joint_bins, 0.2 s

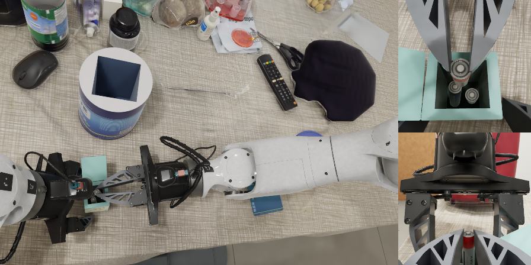R joints -33 -69 -35 -81 54 -38 7, 237 172 87, -7 99 -13, 100 7 0, 9. L joints 116 -40 -86 -112 9 12 -66, 231 201 38, 3 -53 -85, -100 -7 1, 71. Camera 148 204 704, 30 -34 -89, -10 -94 32

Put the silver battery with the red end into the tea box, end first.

127 127 128 130 128 126 128 0 128 128 128 128 128 128 128 199
